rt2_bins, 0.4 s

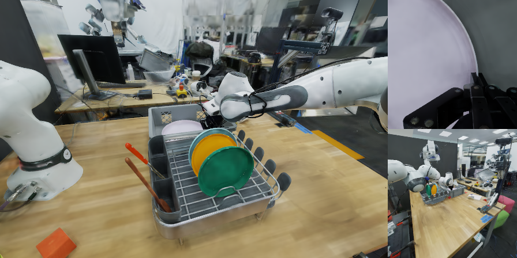R 800 320 28, 24 22 -95, -42 -85 -30, 3. Camera 180 578 496, 80 -24 -54, -28 -96 2

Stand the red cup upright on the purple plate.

0 128 128 128 127 128 128 204
